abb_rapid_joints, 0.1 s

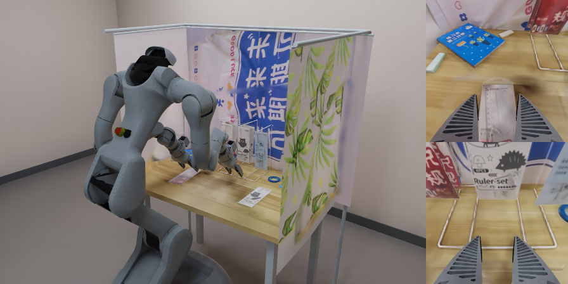R joints -43 5 -27 -93 31 -56 -41, 572 13 20, 63 6 -78, 9 -100 -1, 67. L joints 76 10 3 -131 -37 60 39, 436 241 32, 62 12 -77, 18 -98 0, 82. Camera -992 -1146 915, 72 61 -34, 65 -76 0
T_ROB_R: MoveAbsJ [-43.3,4.6,-26.7,-93.2,30.9,-55.7,-41.2], vmax, fine, tool0;
T_ROB_R: g_MoveTo 66.6;
T_ROB_L: MoveAbsJ [75.9,9.6,3.2,-131.0,-37.5,59.8,39.0], vmax, fine, tool0;
T_ROB_L: g_MoveTo 82.0;

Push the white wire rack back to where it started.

T_ROB_R: MoveAbsJ [-45.1,4.2,-27.0,-95.2,31.0,-56.9,-41.9], vmax, fine, tool0;
T_ROB_R: g_MoveTo 65.7;
T_ROB_L: g_MoveTo 81.6;
